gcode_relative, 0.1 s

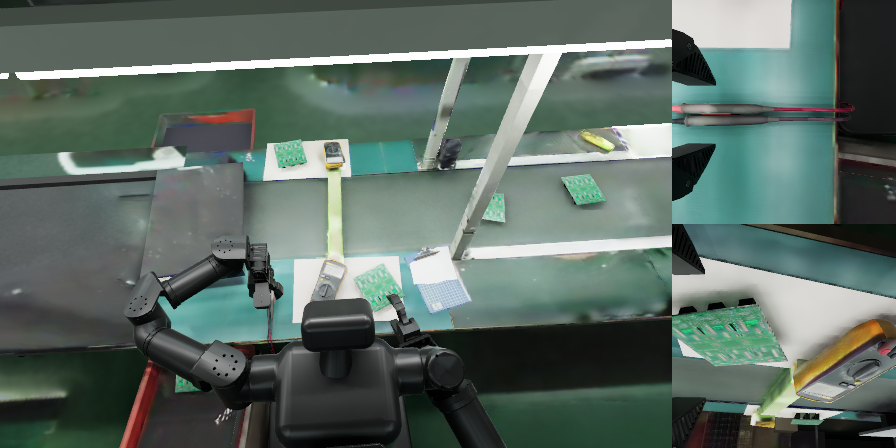R 283 -194 73, 83 23 -50, 48 13 87, 104. L 346 220 67, 3 1 -100, -1 100 1, 54. Camera -199 1 1319, 55 -2 -83, -6 -100 -1

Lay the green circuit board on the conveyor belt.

T1 G91 G1 X-0.3 Y0.0 Z-5.8 A0.0 B0.3 C0.0 S61.0
T2 G91 G1 X0.0 Y0.0 Z0.0 A0.0 B0.0 C0.0 S55.4
